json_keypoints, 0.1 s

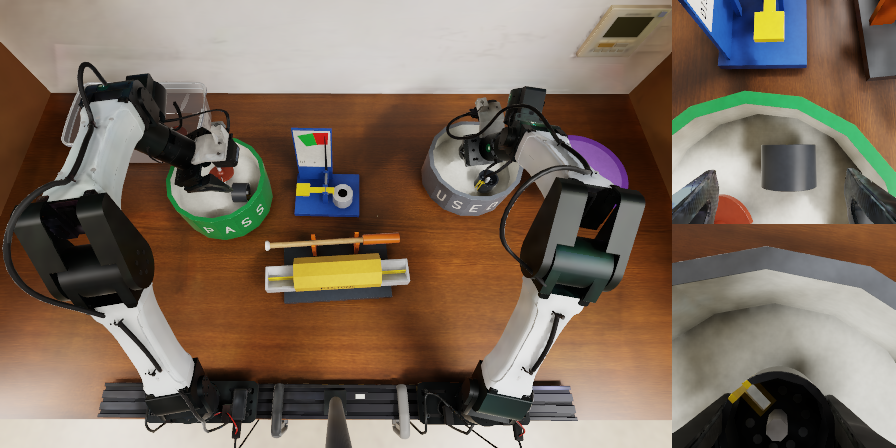R 537 -311 70, 51 13 -85, 20 -98 -3, 44. L 416 224 156, 6 -57 -82, -100 0 -7, 62. Camera 43 1 785, 39 1 -92, 1 -100 0
{"right": {"points": [475.7, -326.4, 171.7, 530.7, -279.9, 70.5, 543.1, -342.5, 68.7]}, "left": {"points": [409.2, 291.6, 254.8, 375.2, 223.5, 153.4, 457.0, 223.7, 159.0]}}

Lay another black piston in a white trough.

{"right": {"points": [463.0, -313.7, 180.0, 526.1, -285.8, 78.6, 526.9, -337.4, 78.0]}, "left": {"points": [409.2, 291.6, 254.8, 375.3, 223.5, 153.4, 457.0, 223.7, 159.0]}}
